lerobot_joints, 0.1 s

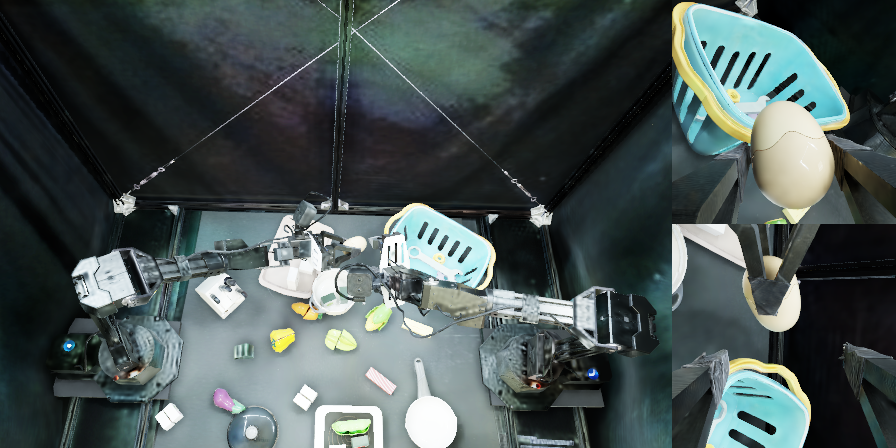R joints -11 -9 16 -40 54 -7, 185 -82 264, 61 41 -68, 73 6 68, 59. L joints 30 11 26 32 -29 -67, 229 -41 203, 25 -95 -21, -69 -32 65, 40. Camera -224 22 1237, 44 -2 -90, 2 -100 3
{"right_j1.pos": -10.6, "right_j2.pos": -9.5, "right_j3.pos": 16.3, "right_j4.pos": -40.3, "right_j5.pos": 53.9, "right_j6.pos": -6.7, "right_grip.pos": 98, "left_j1.pos": 29.8, "left_j2.pos": 10.7, "left_j3.pos": 26.3, "left_j4.pos": 32.2, "left_j5.pos": -29.1, "left_j6.pos": -67.0, "left_grip.pos": 66}

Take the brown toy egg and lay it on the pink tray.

{"right_j1.pos": -7.5, "right_j2.pos": -12.7, "right_j3.pos": 16.1, "right_j4.pos": -39.6, "right_j5.pos": 57.5, "right_j6.pos": -7.1, "right_grip.pos": 100, "left_j1.pos": 32.9, "left_j2.pos": 9.6, "left_j3.pos": 29.7, "left_j4.pos": 33.5, "left_j5.pos": -28.1, "left_j6.pos": -61.5, "left_grip.pos": 56}
